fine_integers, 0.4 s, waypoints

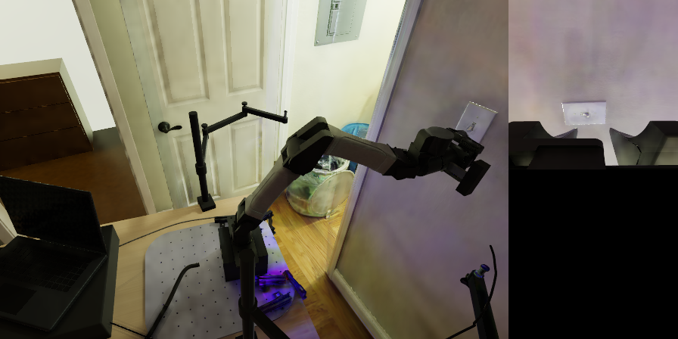R 626 -30 331, 99 17 -2, -2 1 -100, 63. Camera -86 -562 771, 17 76 -62, 98 -22 0
62631,-2996,33147,-12952,11031,-10662,6278

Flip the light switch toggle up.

65072,-1120,33631,-12949,11016,-10711,6238
